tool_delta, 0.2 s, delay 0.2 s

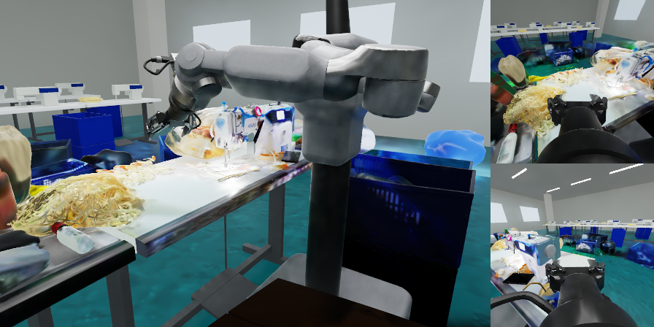R 365 159 1693, -96 27 9, 9 2 100, 88. L -216 165 864, -42 60 68, 84 -1 54, 88. Camera 362, 0 27 96, 100 0 0

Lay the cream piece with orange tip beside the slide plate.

L507518527492498509500
